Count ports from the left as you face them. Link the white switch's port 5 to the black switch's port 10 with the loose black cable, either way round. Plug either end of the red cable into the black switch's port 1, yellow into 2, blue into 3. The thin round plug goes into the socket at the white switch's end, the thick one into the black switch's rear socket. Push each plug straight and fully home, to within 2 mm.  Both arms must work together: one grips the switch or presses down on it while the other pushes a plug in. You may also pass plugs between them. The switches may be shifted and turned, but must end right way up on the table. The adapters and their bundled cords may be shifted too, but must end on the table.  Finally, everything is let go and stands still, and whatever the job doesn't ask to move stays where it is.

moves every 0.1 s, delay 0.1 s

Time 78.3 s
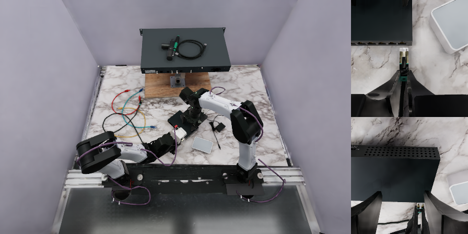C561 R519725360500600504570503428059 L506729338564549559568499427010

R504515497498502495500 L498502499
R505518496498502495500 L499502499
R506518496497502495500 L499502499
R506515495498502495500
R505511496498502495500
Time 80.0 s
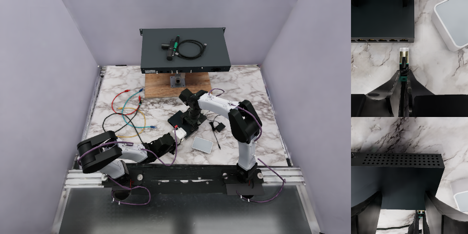C561 R519728361500600505569504428059 L505731338563551559568500427010

R518531489494500488500 L505496504
R519533489494500488500 L506496504
R521536488493500487500 L506495504
R522538487493499486500 L507495504
R522538487493499486500 L507494504501501497491
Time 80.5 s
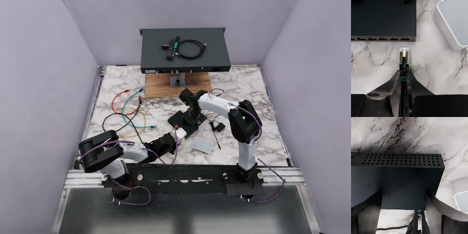C561 R519728361500600505569504428059 L504731339562552558569500427010

R522538487493500486500 L507494504501501497491
R522538487493500486500 L506493504501501497491
R522538487493500486500 L506493504502501497491
R522538487493499486500 L506493503502501497491
R522538487493499486500 L505495502
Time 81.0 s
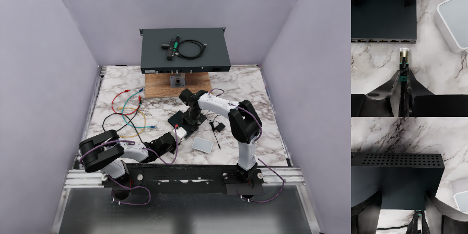C561 R519728361500600505569504428059 L505731339563552558569499427010

R522538487493500486500 L503497501
R522538487493500486500 L502498501
R522538487493499486500
R522538487493500486500
R522538487493500486500
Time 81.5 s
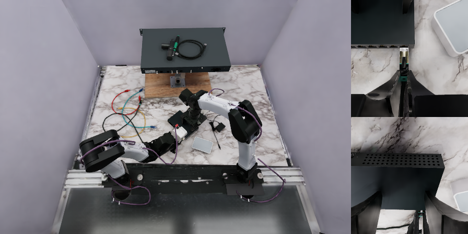C561 R519728361500600505569504428059 L506730340564550559568499427010

R522538487493500486500
R522538487493499486500
R522538487493499486500 L500501500
R522538487493500486500 L501501501
R522538487493500486500
R522538487493499486500 L501500502
R522538487493500486500 L502499502
R522538487493500486500 L502499502
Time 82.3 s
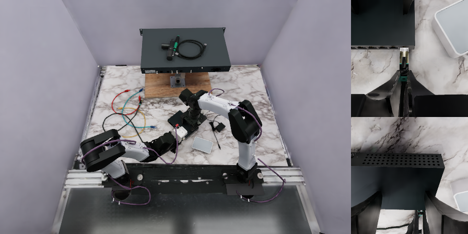C561 R519728361500600505569504428059 L506730340564550559568499427010

R522538487493499486500 L502500501
R522538487493500486500 L502500501
R522538487493500486500
R522538487493500486500
R522538487493499486500
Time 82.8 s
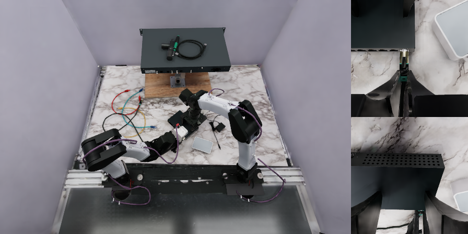C561 R519728361500600505569504428059 L507730341564550559568499427010

R522538487493500486500
R522538487493500486500
R522538487493499486500
R522538487493500486500
R522538487493500486500
R520538486492499487500 L502498501501500499491
R518538484492499488500 L504495503501500498491
R517538482491499488500 L506493504502500497491
R515537480490499489500 L508491505502500495491
R513537479490498490500 L510488506503500494491
R512537477489498490500 L512486508503500493491
R512537477489498490500 L511486508503500494491
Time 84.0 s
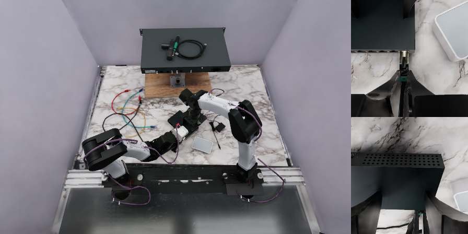C561 R519728361500600505569504428059 L507730341564550559568499427010

R510537476488498491500 L513484509504500493491
R509537474488498492500 L515482509504500492491
R508537474488498492500 L515481509504499492491
R507537472487497492500 L516480509505499491491
R506537472487497493500 L516478510505500490491
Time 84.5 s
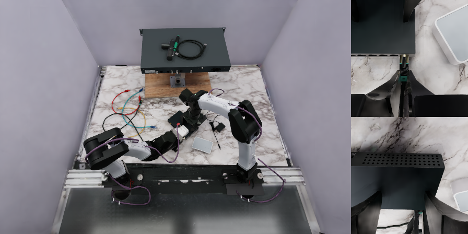C561 R519728361499600504569504428059 L508730342564549559568499427010

R506537471487497493500 L517477509505500490491
R506537471487497493500 L517477509505500490491
R505537472487497493500 L517477510505500490491
R505536472487497493500 L517477510505500490491
R505536472487497493500 L517477509505500490491
R506537471487497493500 L516477510505499490491
R506537471487497493500 L516477510505500490491
R506537471487497493500 L517477510505500490491
R505536472487498493500 L517477509505500490491
R505536472487497493500 L516477510505500490491
R505536472487497493500 L516477510505499490491
R506537471487497493500 L516477510505499490491
R507533477489498493500 L512483507504500493491
R508528483492499493500 L508489504502500495491
R509524489494499493500 L504494502501500498491
R510520495497500493500 L500500500500500500491
R510520494497500493500 L500500500500500500514
R510520494496500493500 L500499500500500500508
R510520494496500493500 L500499500500500500507
R510520494496500493500
R510520494496500493500
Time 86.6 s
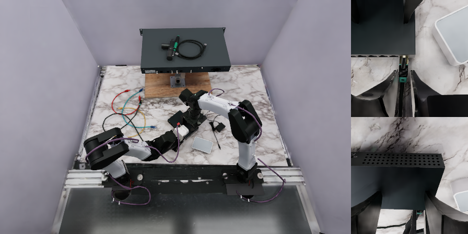C561 R519728361499600504569504428059 L508730342564549559568499427018

R510520494496500493500
R510520494496500493500
R507515495497500495500
R505510496498500496500
R502505498499500498500 L496492497
R500501499499500500500 L493482494
R500492499 L489467490
R500483498 L486456487
R500478498 L477469501499496502500
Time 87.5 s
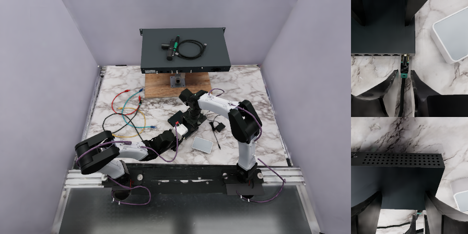C561 R519728361499600504569504428059 L507723341565547559568498427018

R499472499 L469489513497493504500
R498469500 L462510524495490507500
R509472490501494500491 L459517529495490508500
R520476479501489499491 L463511528497492506500
R530478470501484499493 L467506526498493504500
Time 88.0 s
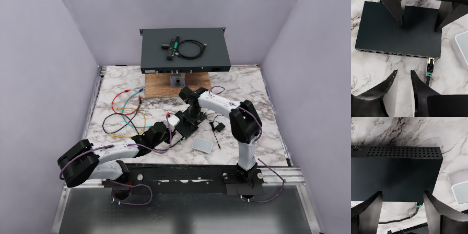C561 R519724360500600503570502429054 L496716350558547567577498436018

R536479466501481498500 L468503527499494503500
R536480468502480499500 L469500528499494502500
R535484470502479498500 L470498529500494501500
R536486470501479498500 L472497530500494501500
R537487472502479498500 L473499530500494501500
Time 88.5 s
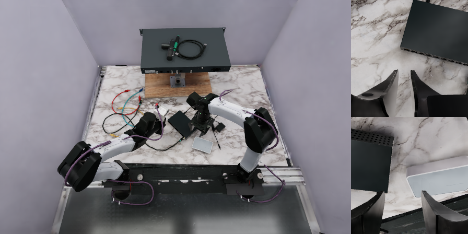C561 R531720347501600503583501445051 L482716362547549574585499447018

R538487472502479498500 L474501531499494501500
R531496479502483498500 L473500532499494501500
R523505486501487499500 L474498533500494501500
R516514491501491499500 L474497533501494500500
R511515497501495499500 L474500533501495500512
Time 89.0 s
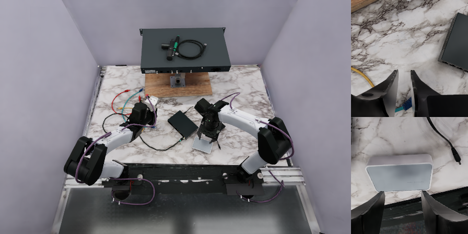C561 R541721337503600503593499463051 L469716375536550578591499459018

R505510502502497501500 L473502533501495500512
R501506506503498502500 L474502534501495500509
R501507506503499501500 L475503535502496500500
R502509504 L475504535503497500500
R503509504 L477506533503498500500
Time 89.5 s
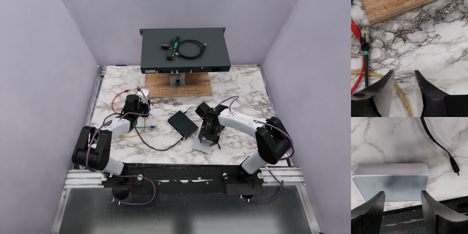C561 R543726336502600503594499466051 L457718388527552581595498469029

R503507504 L484504524
R503506503 L489502521503500500500
R504506503 L491500519503500500500
R504506502 L490501519
R504505502 L490502517
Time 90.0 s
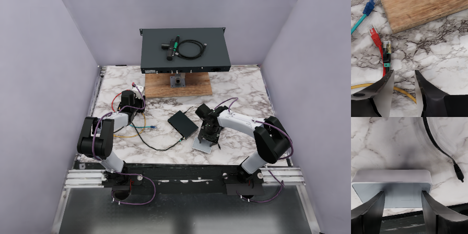C561 R542729337502600505594500466051 L449720396524551582596499473029

R504505502 L492502514502500500500
R504505502 L494502511
R505506502 L496501510
R504507502 L495501510502500500500
R504508502 L495501510
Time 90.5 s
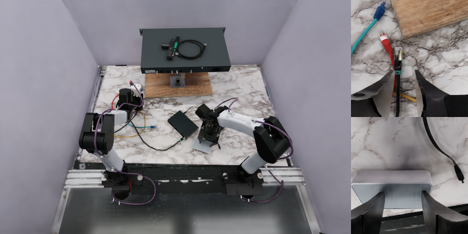C561 R542729337502600505594500466050 L446722400523551583597499474029

R504508502 L495501510
R505508502 L497501507
R504508502 L499500506
R504508502 L501499504
R504508502 L501499503
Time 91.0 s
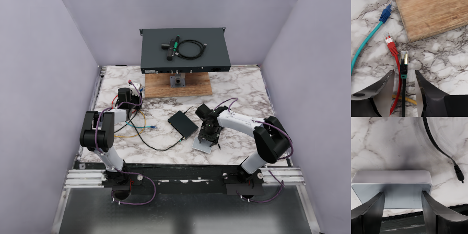C561 R542729337502600505594500466050 L444722402522550584597499475029

R505508502 L501500503
R504508502 L501500503
R504508502 L500500503
R504508502 L500500502
R504508502
R504508502
R504508502
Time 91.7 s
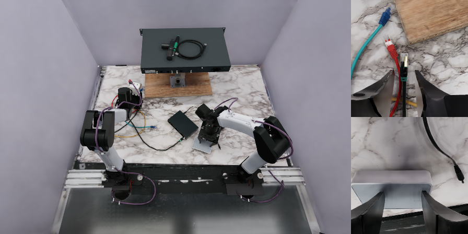C561 R542729337502600505594500466050 L444722403523549584597499474029

R504508502
R504508502
R504508502 L499505499500500497490
R504508502 L499509499501500495490
R504508502 L499513498501500493492
R504508502 L500516496501500491500
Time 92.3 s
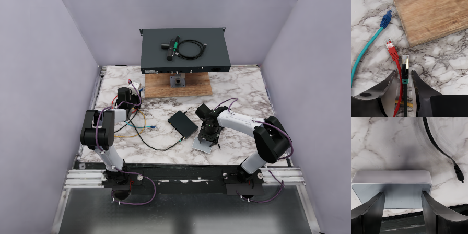C561 R542729337502600505594500466050 L444722404524547585596499474020

R504508502 L502518493501500490500
R504508502 L503517492500500490500
R504508502 L503514492500500490500
R504508502 L504511493501500491500
R504508502 L503511493501500491500
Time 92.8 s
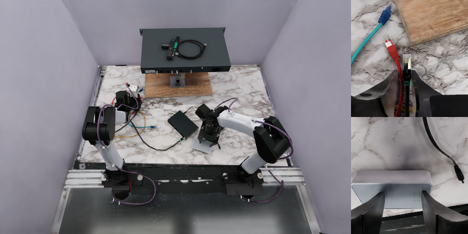C561 R542729337502600505594500466050 L443727404528543586596492473020

R505508502 L503513492500499491500
R504508502 L503511492499499492500
R504508502 L503508492498499494500
R504508502 L503505492498499496500
R504508502 L502505492498499496500
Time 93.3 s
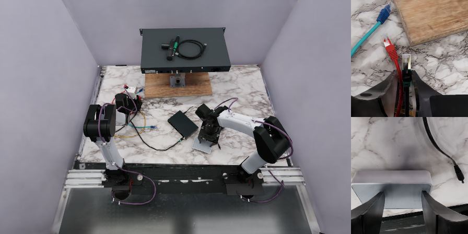C561 R542729337502600505594500466050 L443729404530539587595487473020

R504508502 L502506491497499497500
R505508502 L502507491497499497500
R505508502 L501507492497499497500
R504508502 L501504495
R504508502 L501501498
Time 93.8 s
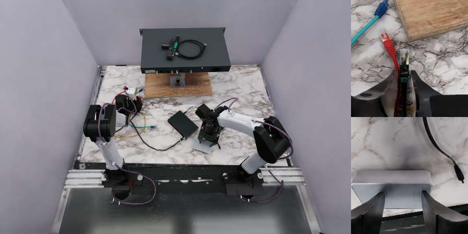C561 R542729337502600505594500466050 L444730403531540586595484474020

R504508502
R504508502
R504508502
R504508502 L500500500500501501480
R504508502 L500500500500501501480
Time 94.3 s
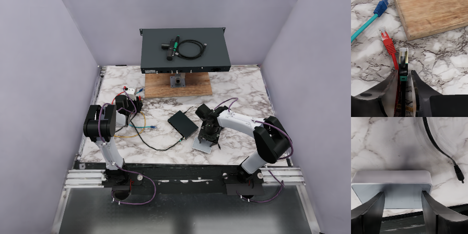C561 R542729337502600505594500466050 L444730402531540587595483474016

R504508502 L500500500500501501489
R505508502 L499500500500500501491
R504508502 L499500500500500501491
R504508502 L499500500500500501491
R504508502 L499491500
R505508502 L499483500
R505508502 L499474500
R504508502 L499466501
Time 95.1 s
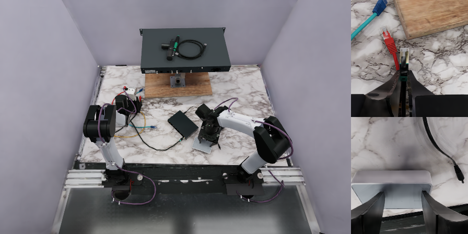C561 R542729337502600505594500466050 L444730402531541586595483474010

R504508502 L499469504
R504508502 L499477506
R504508502 L499486506
R504508502 L499490505
R504508502 L499488506
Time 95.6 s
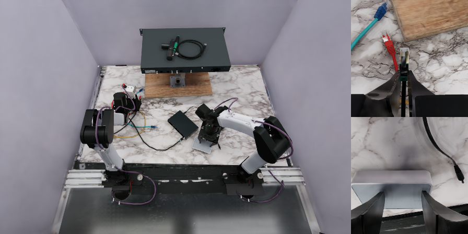C561 R542729337502600505594500466050 L444725401531542585595482474010

R505508502 L499487506
R504508502 L499487506503500500491
R504508502 L499488506503500500491
R504508502 L500490504
R504508502 L500494502
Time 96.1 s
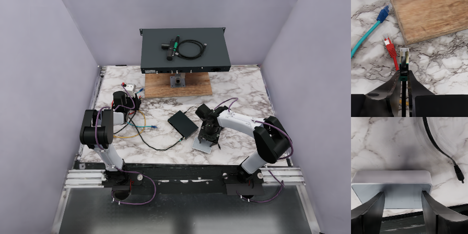C561 R542729337502600505594500466050 L444723402531541586595483474010

R504508502
R504508502
R504508502
R504508502
R504508502
R504508502 L510500489
R505508502 L521499478499500501491
R504508502 L530498467499500502491
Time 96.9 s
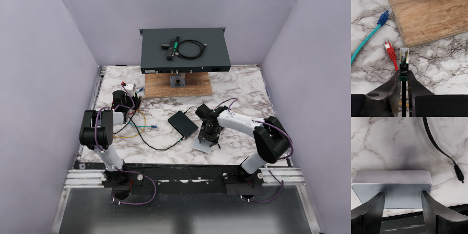C561 R542729337502600505594500466050 L444721402531540586595483474010

R504508502 L526502470
R504508502 L523506469497498502491
R504508502 L520510469495496502491
R504508502 L523512462494495502491
R504508502 L520511468494496501491
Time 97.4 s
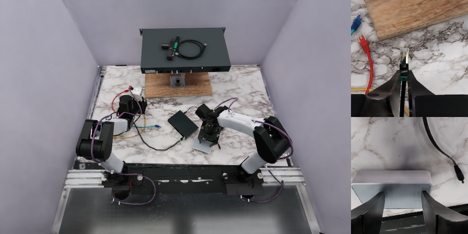C561 R542729337502600505594500466050 L456717392534538586594487468010

R504508502 L519510469495495501491
R504508502 L517512469494494501491
R504508502 L521514462493494502491
R504508502 L517514468493494501491
R504508502 L514513469494493501491
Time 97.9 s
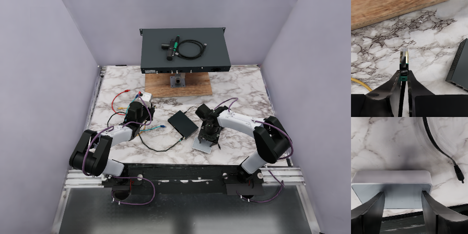C561 R542729337502600505594500466050 L469714380537539585593489465010

R505508502 L513515469494492502491
R504508502 L517516463493493503491
R504508502 L514515468494494503491
R504508502 L511514470494492503491
R504508502 L510516470494491504491
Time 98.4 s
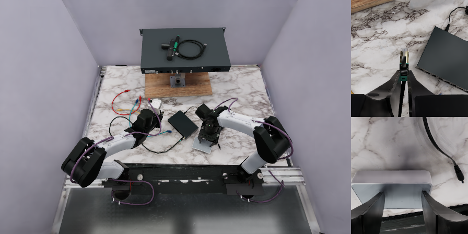C561 R542729337502600505594500466050 L480712369538540584592490463010

R504508502 L515516465494492504491
R504508502 L511514471495493503491
R504508502 L509510474496491503491
R504508502 L510507475497490503491
R504508502 L517504471497491503491
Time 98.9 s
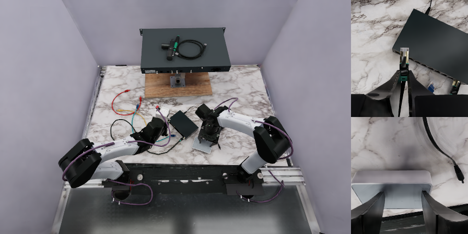C561 R542729337502600505594500466050 L488714358537544582592492463010

R504508502 L515501478498493502491
R504508502 L513501480499491502491
R504508502 L513505479499491503491
R504508502 L519507472498491505491
R504508502 L515508477498493504491
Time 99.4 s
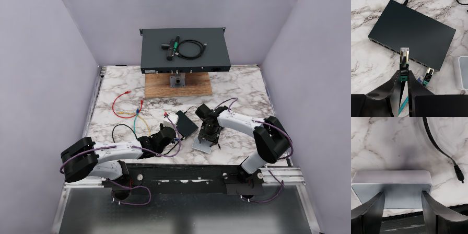C561 R542729337502600505594500466050 L499712347537545581592492462010

R504508502 L513507479499491504491
R504508502 L512508479500491504491
R504508502 L517509474500491505491
R504508502 L514508478501493504491
R504508502 L512509479501492504491
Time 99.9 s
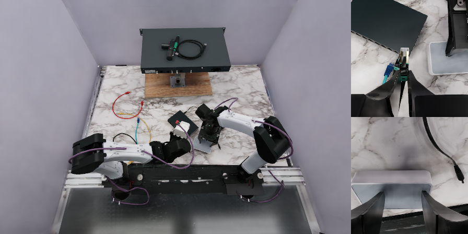C561 R542729337502600505594500466050 L510711335538548579592493461010

R504508502 L512511479502491504491
R504508502 L518512474502492505491
R504508502 L514511478503493504491
R504508502 L512511480503492504491
R504508502 L512510481504492504491
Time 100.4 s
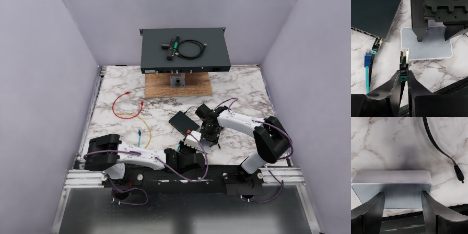C561 R542729337502600505594500466050 L520712324537551578592494461010

R504508502 L519510475504493504491
R504508502 L513510479504494504491
R504508502 L511512480505494504491
R504508502 L511513481505493504491
R504508502 L515514478506494504491
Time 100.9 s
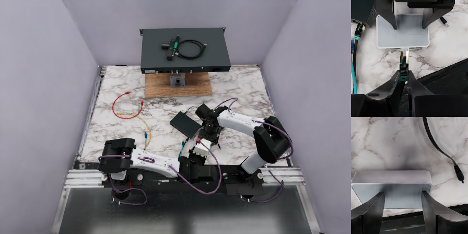C561 R542729337502600505594500466050 L530713314535553577592494462010

R504508502 L513522482506495504491
R504508502 L506529490506495504491
R504508502 L497525499507495504491
R504508502 L495525505507495504491
R504508502 L496522508507496502491
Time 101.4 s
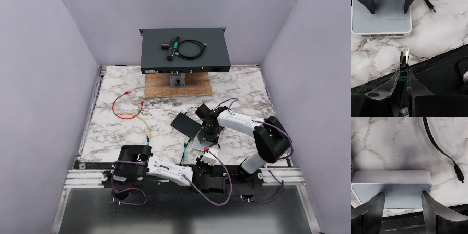C561 R542729337502600505594500466050 L537720308533554577593496463010

R504508502 L496521508507496502491
R504508502 L496522511507496502491
R504508502 L494522514507497503491
R505508502 L493521515507497504491
R504508502 L490520514507497505491
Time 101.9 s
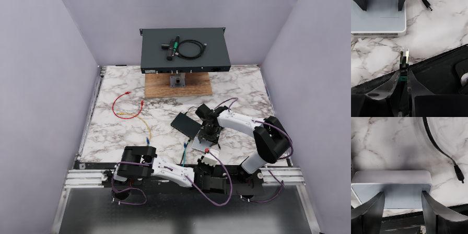C561 R542729337502600505594500466050 L539723308534553577593493464010

R504508502 L490520513507497505491
R504508502 L490521512507498506491
R504508502 L490522513507498506491
R504508502 L490522515507497506491
R504508502 L489521512506497506491
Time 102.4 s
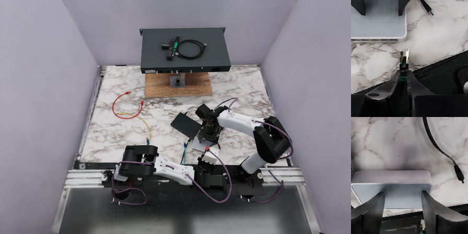C561 R542729337502600505594500466050 L540724310534552578593493464010

R504508502 L489519509506497506491
R504508502 L488517507506498506491
R504508502 L488517506506498506491
R504508502 L488516506506498506491
R504508502 L487517506506498506491
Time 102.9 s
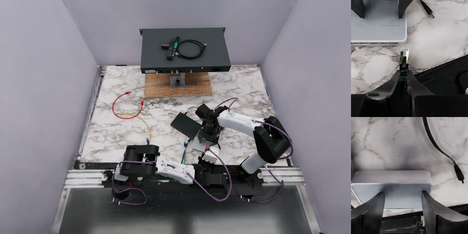C561 R542729337502600505594500466050 L541725312534552578593493464010

R504508502 L487515506505498506491
R504508502 L490509505504498504491
R504508502 L494502504503499502491
R504508502 L497498502
R504508502 L498499501
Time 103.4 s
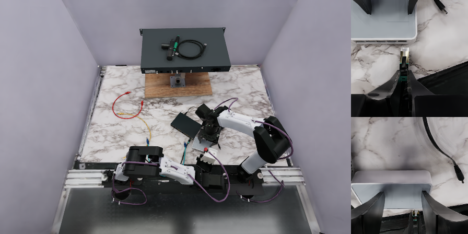C561 R542729337502600505594500466050 L538730313530550581594499466010

R504508502
R504508502
R504508502
R506510500499500498500 L500500500
R508511498499500497500 L500500501
R510512497498500496500 L500500502
R511513495497500494500 L500501502
R513515494497500493500 L500501503
R515516492496500492500 L501501504
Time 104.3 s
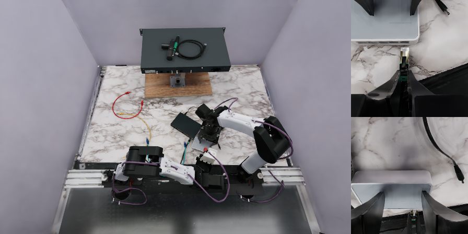C561 R542729337502600505594500466050 L537730314530550582594500466010

R517517490496500491500 L502501503
R518518489495500490500 L503501503
R518518489495500490500 L503501502
R519518489495500490500 L502501501
R519518489495500490500 L502501500
